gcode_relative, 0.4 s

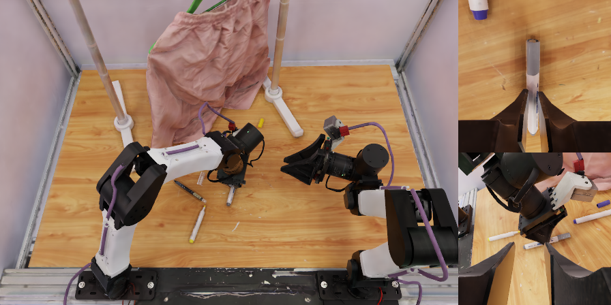R 264 -133 174, 30 95 5, 89 -26 -37, 34. L 283 6 20, 29 -11 -95, -25 -97 3, 12. Camera -171 -9 979, 50 3 -86, 0 -100 -3

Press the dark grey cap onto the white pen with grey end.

T1 G91 G1 X0.0 Y0.0 Z0.0 A0.0 B0.0 C0.0 S34.2
T2 G91 G1 X1.3 Y0.3 Z-3.1 A-0.3 B-0.2 C0.2 S0.0
